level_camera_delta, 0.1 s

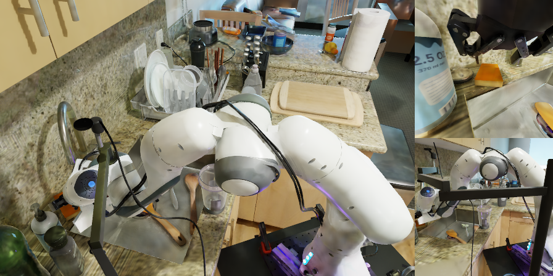R -451 755 628, -53 70 48, 68 0 74, 85. Camera 961, 0 63 78, 100 0 0

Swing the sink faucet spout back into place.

R493497499501499501499
